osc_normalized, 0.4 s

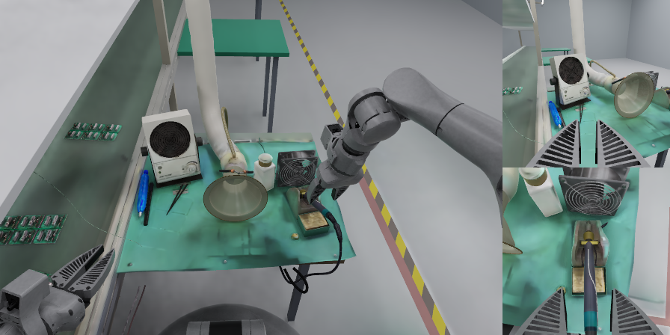R 604 -257 153, 26 6 -96, 21 -98 0, 60. L 409 249 200, 91 -31 -27, -32 -95 0, 20. Camera 14 -24 816, 73 -5 -68, -4 -100 3

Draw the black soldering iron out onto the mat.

[0.003, -0.003, -0.028, -0.003, 0.012, 0.003, 0.01, 0.006, -0.032, 0.019, -0.001, -0.008, -0.023, 0.64]
